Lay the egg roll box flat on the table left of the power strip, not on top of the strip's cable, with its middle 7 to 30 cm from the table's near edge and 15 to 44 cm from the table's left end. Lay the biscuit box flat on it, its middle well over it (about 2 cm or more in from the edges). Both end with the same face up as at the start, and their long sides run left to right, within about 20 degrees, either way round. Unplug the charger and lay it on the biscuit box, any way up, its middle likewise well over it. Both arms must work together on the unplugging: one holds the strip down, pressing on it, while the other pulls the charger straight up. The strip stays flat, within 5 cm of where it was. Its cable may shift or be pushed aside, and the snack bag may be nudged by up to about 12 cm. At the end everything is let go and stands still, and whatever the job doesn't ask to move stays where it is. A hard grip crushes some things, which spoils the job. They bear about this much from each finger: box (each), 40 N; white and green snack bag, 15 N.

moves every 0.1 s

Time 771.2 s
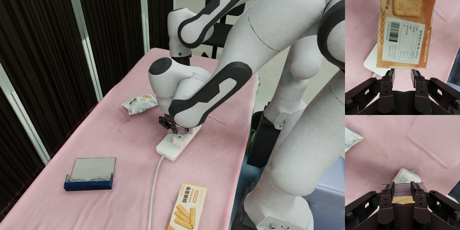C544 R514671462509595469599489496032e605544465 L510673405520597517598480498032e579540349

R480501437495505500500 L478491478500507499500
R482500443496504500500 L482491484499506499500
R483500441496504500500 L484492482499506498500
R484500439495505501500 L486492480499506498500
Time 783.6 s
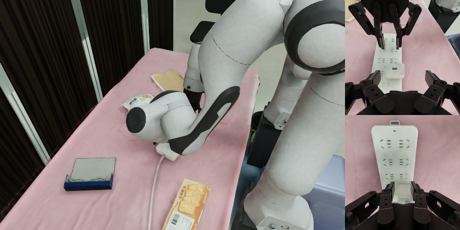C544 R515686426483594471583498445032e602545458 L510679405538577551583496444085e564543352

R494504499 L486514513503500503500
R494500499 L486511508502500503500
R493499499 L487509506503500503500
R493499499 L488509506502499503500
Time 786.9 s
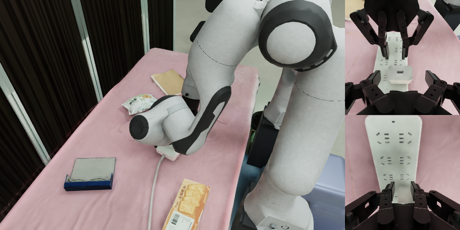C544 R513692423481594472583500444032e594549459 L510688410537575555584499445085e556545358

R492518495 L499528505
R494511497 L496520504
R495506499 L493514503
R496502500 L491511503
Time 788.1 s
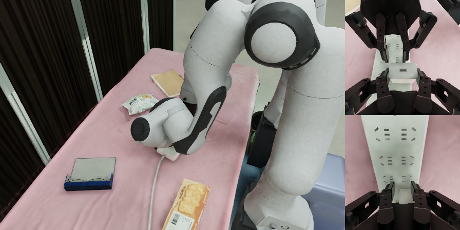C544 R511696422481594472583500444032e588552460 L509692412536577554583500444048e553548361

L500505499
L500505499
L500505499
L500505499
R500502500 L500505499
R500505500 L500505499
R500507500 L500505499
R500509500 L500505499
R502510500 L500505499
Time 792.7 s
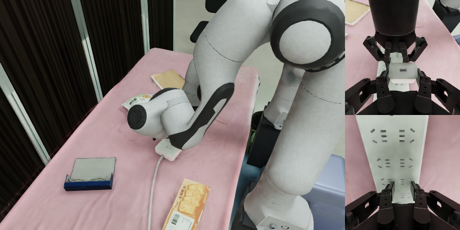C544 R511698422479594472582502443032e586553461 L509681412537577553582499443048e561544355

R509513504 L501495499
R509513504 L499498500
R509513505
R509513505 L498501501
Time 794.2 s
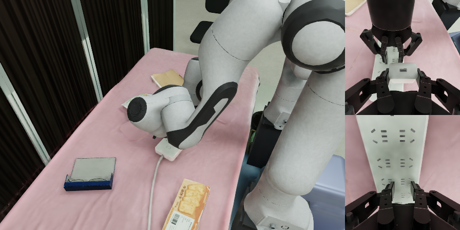C544 R511698422481594471583500444032e587553461 L509679407536582545584493446048e565542352

R509457514 L503481479488493506490
R514447521 L505482476487492506490
R516451521 L505485481490493505490
R522455531 L505486481490493505490
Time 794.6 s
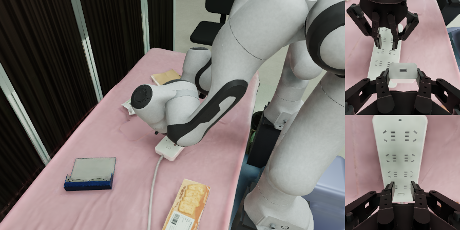C544 R510688425481594470583499445032e596548459 L509675401531588536587489452048e573541348

R526461538 L504487479489493505490
R528465544 L504487477487493505490
R525471537 L503489482490494505490
R525471538 L504489482490494505490
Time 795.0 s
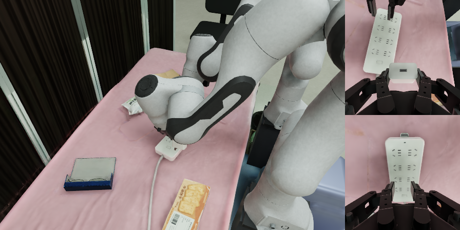C544 R514681435482594472583499444032e607544458 L509672395527593525590485459048e579540345

R525471538 L504491481490494505490
R526470541 L505491478488493505490
R523473534 L505492482491495504490
R524472535499500501540 L506493482490495504490
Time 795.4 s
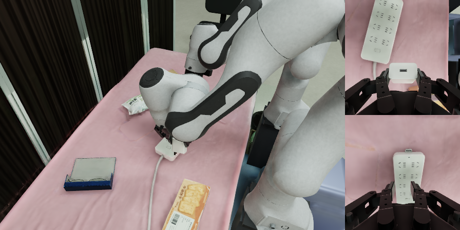C544 R517676447482594472582499443033e615542457 L509670389523596515592484466048e584540344

R525472535499500501540 L506493480489494504490
R526470539500499501540 L506494478487494504490
R524474532500499502538 L506494483490495503490
R525473534500499501525 L506494482490495503490
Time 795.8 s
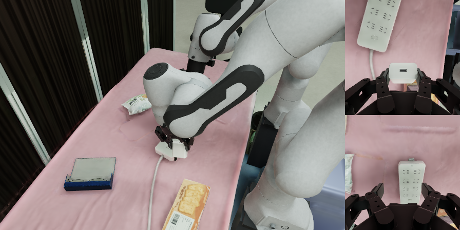C544 R520670457481594471582499443078e622541456 L509670383520598504594482473048e587540344

R526473535501499501512 L506495481490494504490
R528472539 L506495478488494504490
R525475532 L506495483490495504490
R521480519 L506494478487494504490
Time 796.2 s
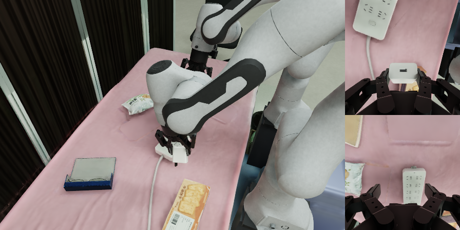C544 R524665468481594472581499442085e627540455 L509669377518598493596481480048e590540344

R518486507 L506494472484492505490
R515490499 L506493466480491505490
R515492498 L507493464479490506490
R514492498 L507493463478490506490
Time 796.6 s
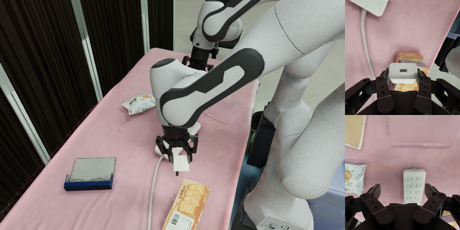C544 R525664469481594472581499442085e629540454 L510668367516595474598482493048e592541346

R514492498 L506493463478490506490
R511491499 L506495463478490506490
R508491500 L505497463478490505490
R504492501 L505504463477491505490
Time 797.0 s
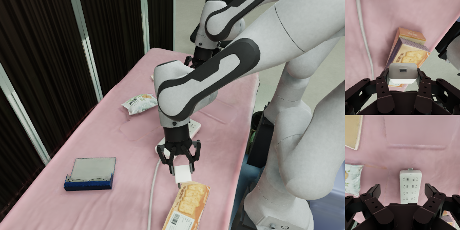C544 R528663468481594471582499443085e632541453 L510666355514587453599488508048e592541349

R501495502 L505512464477491504490
R499498502 L505522466478490503490
R498501501 L505528470480490502490
R497503501 L504526479485492501490
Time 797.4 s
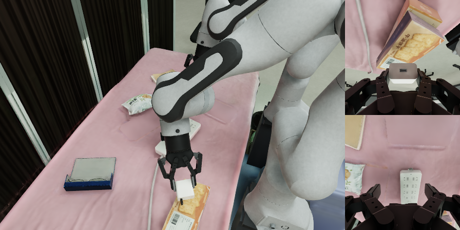C544 R528662469480594472582501443085e635541451 L512669343515574435598497519048e585541352

R497503500 L503526485488494500490
R497503500 L501522489490495499490
R497503500 L499519492491496500490
R497503500 L498517494493496500490
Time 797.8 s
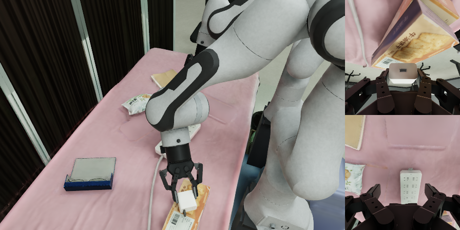C544 R528662469480594472582501443085e635541451 L513675338517567428597501524048e574541353

R497503500 L498514497495497499490
R497502500 L498513500497498499490
R497501500 L498512502
R496499500 L498513503
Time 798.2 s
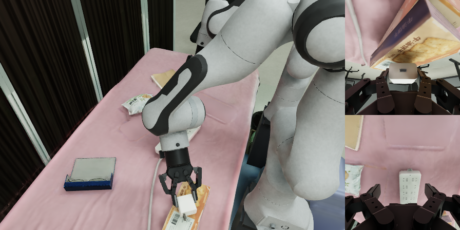C544 R529663469481594472583499444085e634541452 L513677336519565426597502526048e568542353

R496498500 L499513504
R496498501 L499515504
R497499501 L499513504
R499500500 L498511505
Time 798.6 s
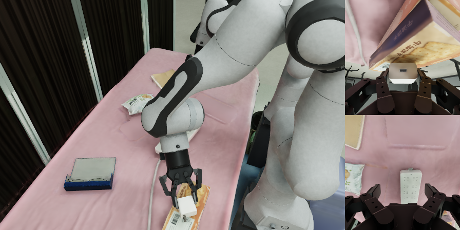C544 R528662469481594472583500444085e633541452 L513679336519564425597502526048e566542353

L498509505
L498508505
L498507505
L498507504
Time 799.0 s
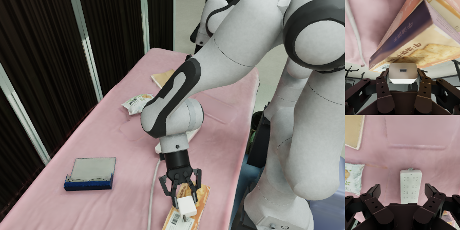C544 R528662469481594472583500444085e633541452 L513680336519564425596502526048e565543353

L498507504
L499506503
L499504502
hold
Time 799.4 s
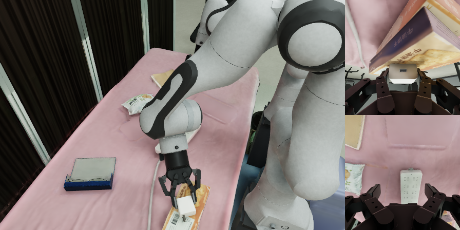C544 R527662469481594472583500444085e633541452 L512681337519564426597501526048e563543353

hold
hold
hold
L500500500500500500537
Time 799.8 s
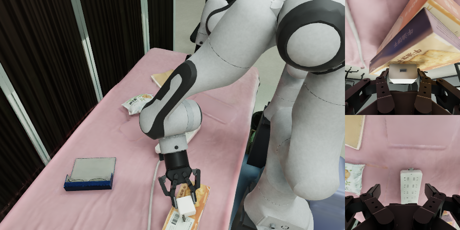C544 R527662469481594472583500444085e633541452 L512682337520564426597501526048e562543353

L500500500500500500537
L500500500500500500537
L501499500500500500531
L501499499500500500520
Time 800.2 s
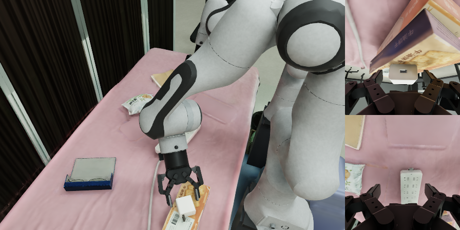C544 R527662469481594472583500444085e633541452 L512682337519564426597501526081e563543353

L501499499500500500508
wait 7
L499477507
L497454515
L496432522
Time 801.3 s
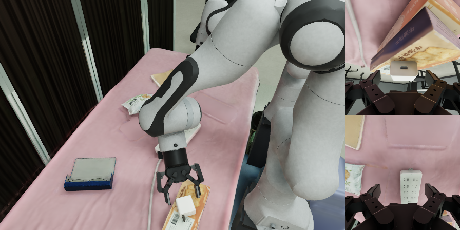C544 R528663469481594472583500444085e633541452 L511678338520564426596501527085e566542353

L495416528
L498433522
L503456514
L507481506
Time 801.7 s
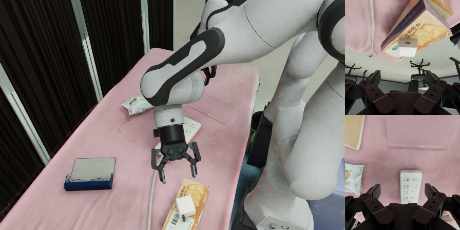C544 R528663469481594472583500444085e633541452 L508659344517564425597505525085e580541353

L510495502501499496500
L511501502501499495500
L511501502501499495500
L508500502501500496500
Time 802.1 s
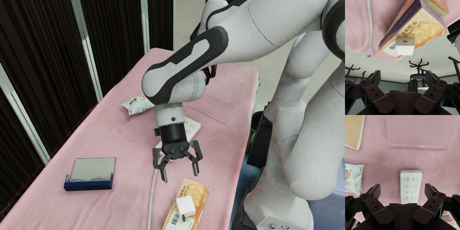C544 R528663469481594472583500444085e633541452 L510659344519564426596502526085e581541353

L505500501
L502499501
hold
hold
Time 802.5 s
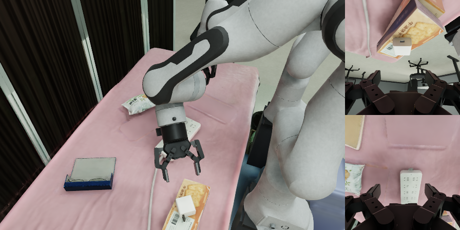C544 R528663469481594472583500444085e633541452 L511659345520564426597500526085e581541353

hold
hold
hold
hold
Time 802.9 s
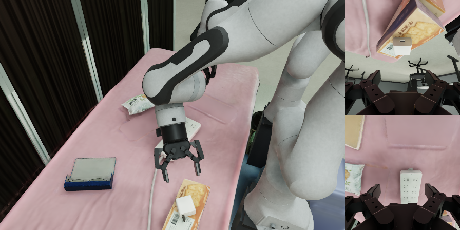C544 R528663469481594472583500444085e633541452 L511659345520564426597500526085e581541353

hold
hold
hold
hold
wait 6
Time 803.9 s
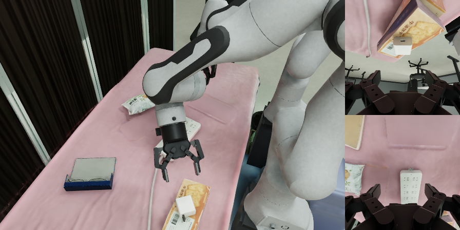C544 R528663469481594472583500444085e633541452 L510659345519564426597501526085e582541353

hold
hold
hold
hold
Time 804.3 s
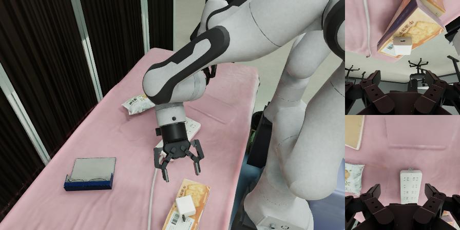C544 R528663469481594472582500443085e633541452 L510659345519564426597501526085e582541353

done
